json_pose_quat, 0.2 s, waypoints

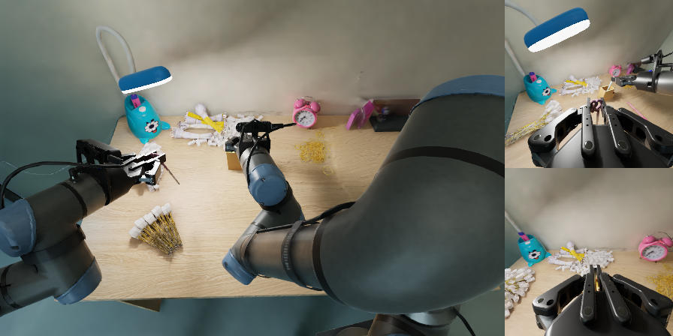R 611 -145 160, 87 1 -49, -4 -99 -9, 8. L 515 87 247, 68 -57 -46, -60 -79 11, 22. Camera 104 -62 775, 53 -12 -84, -20 -98 1
{"right": {"position": [0.611, -0.145, 0.160], "rotation": [0.030, -0.863, 0.040, -0.503], "gripper": 0.008}, "left": {"position": [0.515, 0.087, 0.247], "rotation": [0.207, 0.818, -0.244, 0.478], "gripper": 0.022}}

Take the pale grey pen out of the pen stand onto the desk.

{"right": {"position": [0.612, -0.147, 0.177], "rotation": [0.030, -0.862, 0.040, -0.505], "gripper": 0.000}, "left": {"position": [0.514, 0.087, 0.247], "rotation": [0.208, 0.818, -0.245, 0.478], "gripper": 0.000}}
